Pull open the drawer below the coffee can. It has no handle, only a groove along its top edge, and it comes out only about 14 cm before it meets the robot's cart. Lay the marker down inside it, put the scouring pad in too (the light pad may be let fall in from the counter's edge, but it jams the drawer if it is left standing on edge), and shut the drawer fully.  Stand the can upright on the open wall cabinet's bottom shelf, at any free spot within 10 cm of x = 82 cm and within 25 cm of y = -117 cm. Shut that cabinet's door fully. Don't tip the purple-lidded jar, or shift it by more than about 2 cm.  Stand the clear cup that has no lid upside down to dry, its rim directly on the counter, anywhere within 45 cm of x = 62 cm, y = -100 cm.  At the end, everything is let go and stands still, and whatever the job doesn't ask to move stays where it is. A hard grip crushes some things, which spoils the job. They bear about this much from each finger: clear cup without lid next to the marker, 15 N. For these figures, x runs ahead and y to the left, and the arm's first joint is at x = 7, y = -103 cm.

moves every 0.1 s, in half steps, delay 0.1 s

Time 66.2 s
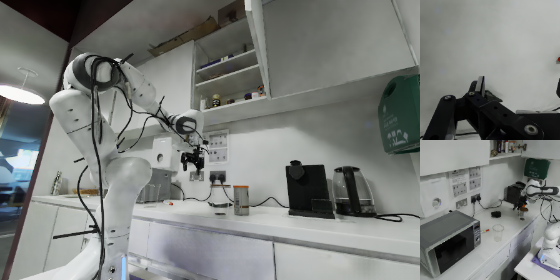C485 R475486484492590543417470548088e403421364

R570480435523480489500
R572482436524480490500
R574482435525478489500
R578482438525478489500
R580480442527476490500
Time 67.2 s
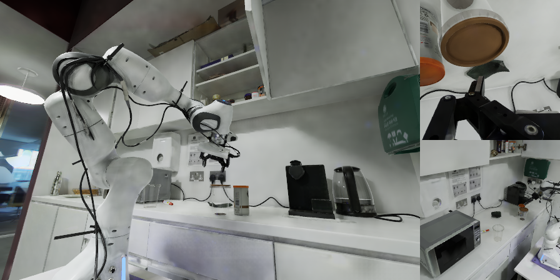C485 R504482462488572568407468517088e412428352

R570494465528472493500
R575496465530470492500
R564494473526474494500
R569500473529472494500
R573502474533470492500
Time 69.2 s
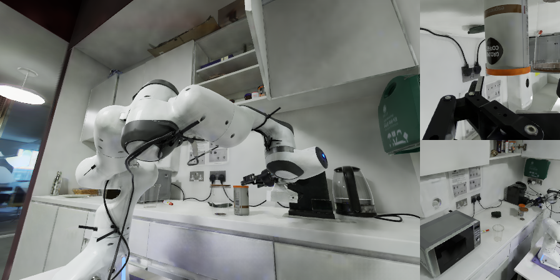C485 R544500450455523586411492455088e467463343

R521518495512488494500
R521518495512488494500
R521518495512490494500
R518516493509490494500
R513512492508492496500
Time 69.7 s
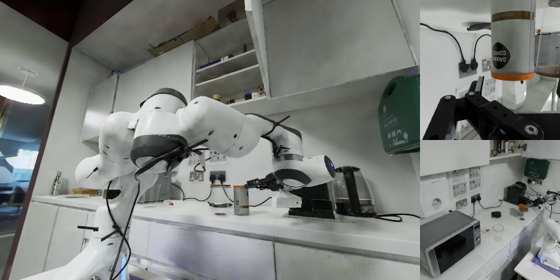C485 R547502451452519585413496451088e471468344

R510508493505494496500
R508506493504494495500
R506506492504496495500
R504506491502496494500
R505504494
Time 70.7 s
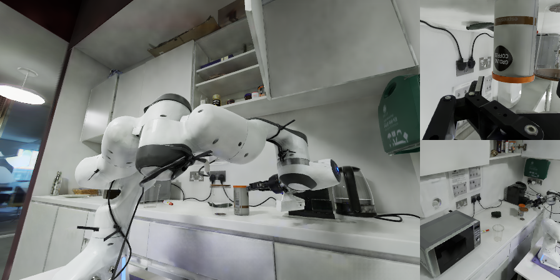C485 R549504450450518585414500449088e474472345

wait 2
R493502512
R486506527
R476512547
R468518564
R465522571
R464524573
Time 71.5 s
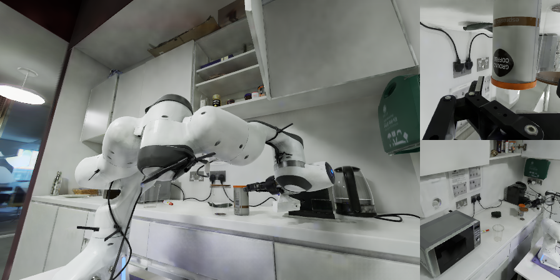C485 R546505455448518584415499447088e475472346

R473518550
R475518544
R478516536
R478516536
R483512530
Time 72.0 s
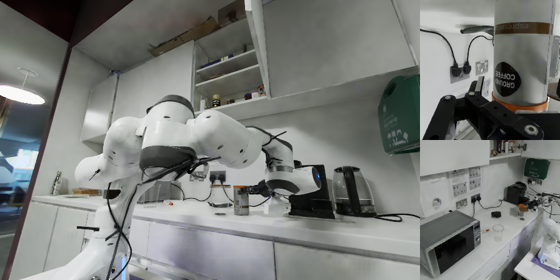C485 R541508464448518583415499447088e475472346

R486512527
R488512523
R488512523
R488512523
R488510523
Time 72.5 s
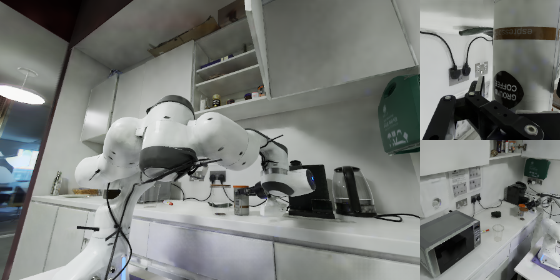C485 R538510467448518583415499447088e475472346

R488510523
R489510522
R491508519500504500460
R495506514500504500460
R499506512500506500460
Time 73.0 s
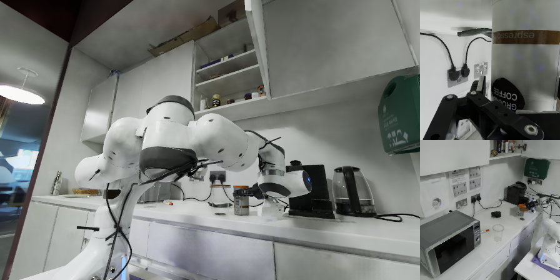C485 R536511470447518583415499447080e475472346

R500506510500506500460
R500506510500506500460
R500506510500506500460
R499506509500506500460
R498506506
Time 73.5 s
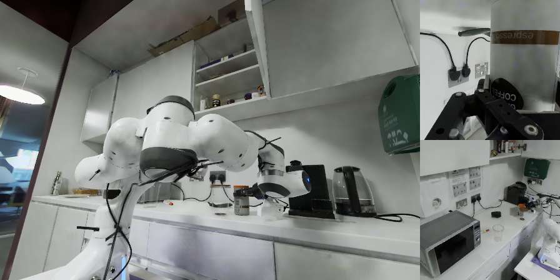C485 R537511470448518584415500447073e475473346

R496506502
R496506499
R497506498
R497506498
R496506499
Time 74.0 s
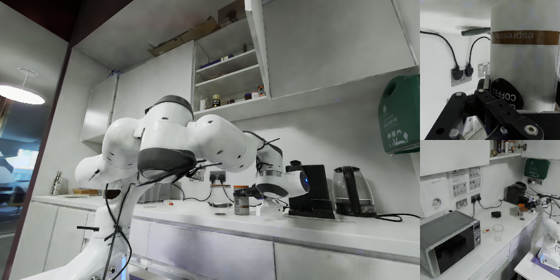C485 R537511471450517585414500449073e475473346

R496506499
R496506499
R496506499
R496506499
R497506498
R497506498
R497506498
R497506498
R497506498
R497506498
R497506498
R503486500
R507468500
R513432502
R520398503
R519356501
R516330499
R505316496498502503490
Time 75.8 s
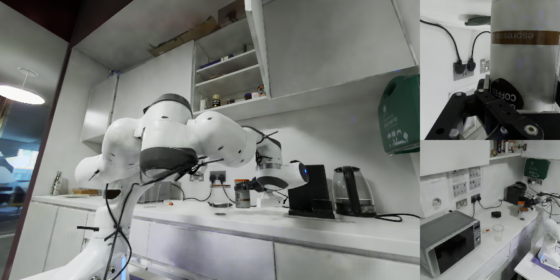C485 R539500473451518585413501450073e474471346

R499358492
R490360493498504506490
R486354499498514506490
R481332506501524506490
R476322512499534504490
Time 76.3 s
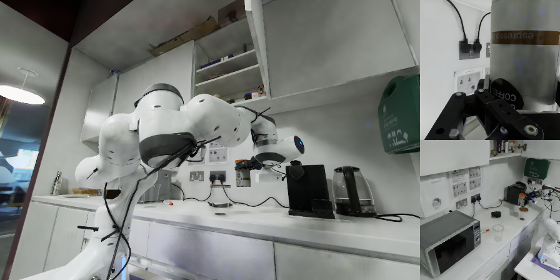C485 R540476473457517588410502456073e470465345

R470326518496538505490
R468334524494538505490
R469342529494540505490
R472344534495540506490
R476346537495540506490
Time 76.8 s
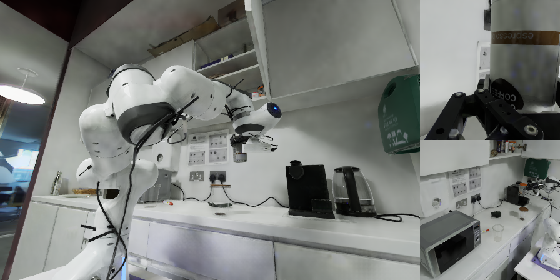C485 R537444474480516597402503479073e456453341

R479348539496538509490
R481350543496538509490
R484350545496540509490
R485350548497540508490
R487350552495540506490
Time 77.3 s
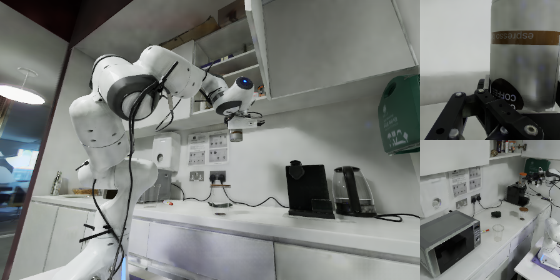C485 R534415478506515599400503506073e443440344

R490348555497540508490
R495346558496540509490
R500346562496540509490
R503346567496540509490
R505346571497542508490
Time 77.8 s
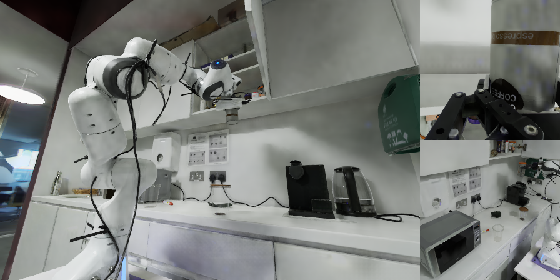C485 R531386483531515594405502531073e430426356

R509346573495542506490
R511348577497542508490
R514348579497542508490
R515350581497542508490
R516354583497542510490
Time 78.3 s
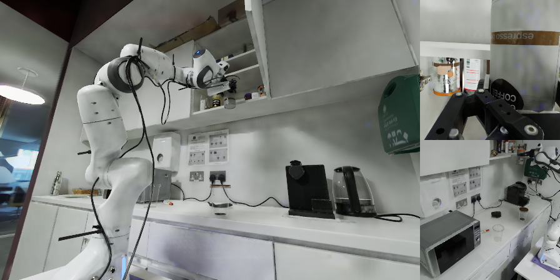C485 R530357490554514583416503555073e420414377

R517354582497540510490
R519398569499528512490
R520442554500516510490
R521480540500508510490
R514498532497504510490
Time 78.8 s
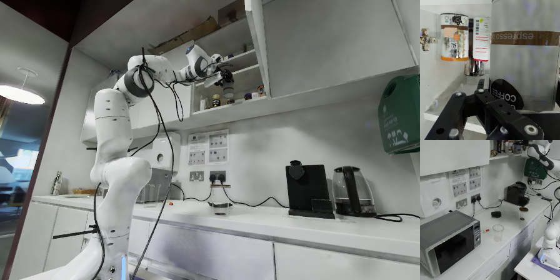C485 R530336498569514571428502569073e422410397

R504504528497502510490
R499504529499500509490
R497502525500500507490
R497498518
R497496508
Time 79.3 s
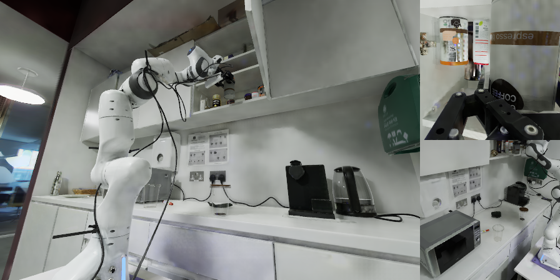C485 R532337501569518570429500571073e424410401

R497496500
R498498496
hold
hold
R497504500
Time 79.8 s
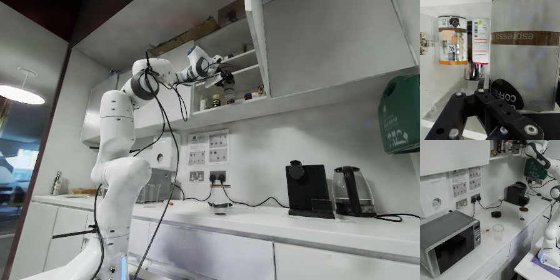C485 R532336502570518569429500571073e425410404

R497504500
R497504500
R497504500
R497504500
R497504500
R509504514
R522504528
R541504549501498498490
R558500567
R571492576502498494490
R579486582501498491490
R565480567503500490490
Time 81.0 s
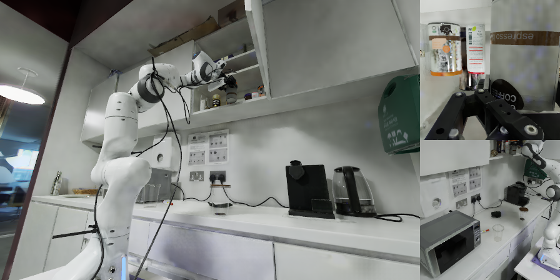C485 R538340510568520571428497570073e430411410

R558478562501500488490
R550476554500500490490
R545476547500500490490
R539478541500500490490
R528480533498500489490
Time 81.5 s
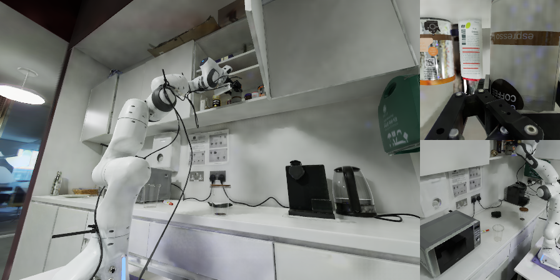C485 R548340520568518571428496570073e440415424

R522486528497500490490
R515490523497498490490
R513494519499498492490
R511498518499498492490
R509496514498498493490
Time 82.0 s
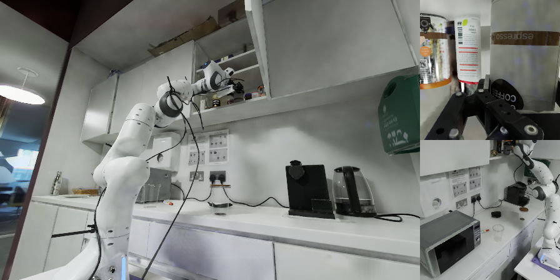C485 R552340524568517571428497570073e446419430

R506498509499498492490
R505506506498500493490
R504506505498500493490
R504506505498500493490
R504506505498500493490
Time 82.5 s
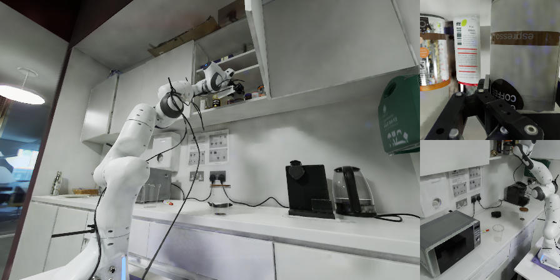C485 R552340525569516571428497570073e447420431

R502506504496498495514
R501508506496498495514
R499508504496498495514
R500504503498500496508
hold
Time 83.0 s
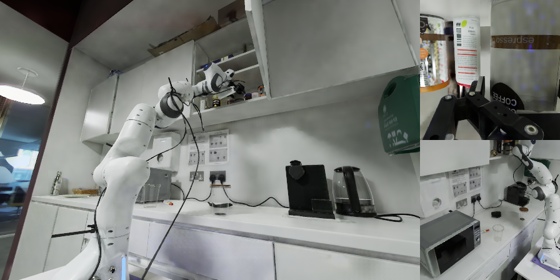C485 R553341526569516571428499570087e447419431

R497498498
R497496498
hold
hold
hold
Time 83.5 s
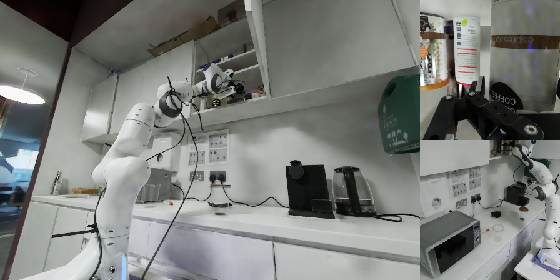C485 R552341526569515571428500570087e446419430

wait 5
R488500486
R471498472
R452498450
R435498433
R435502433
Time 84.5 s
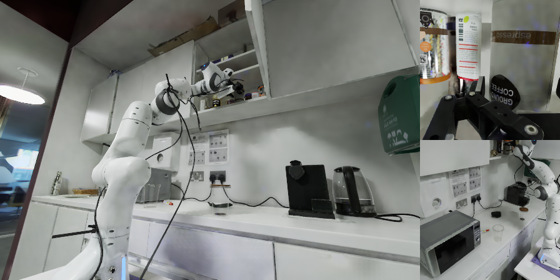C485 R550340523570514570429502570087e442416426

R433516426502496507460
R434530424504494505460
R434538427504494505460
R448562435505490504460
R465580442506488502460
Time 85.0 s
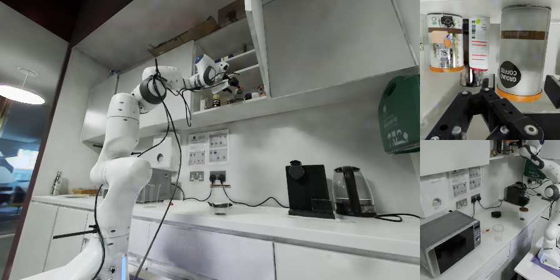C485 R541340509569513571428500569059e430411409

R479594447507486500460
R484578464504486501460
R490578463507486500466
R491576461508484499476
R496580458510484497486
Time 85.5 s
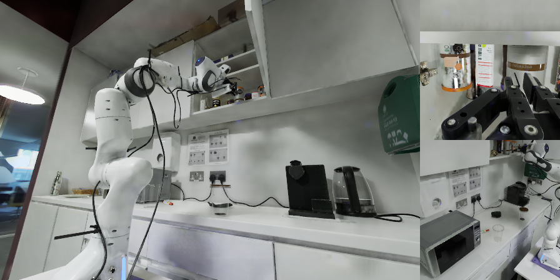C485 R541354501565511575424498565009e423410394

R494564464507486498500
R493562462508486499500
R493562462510484497500
R496568458511484495500
R495554466510486497500
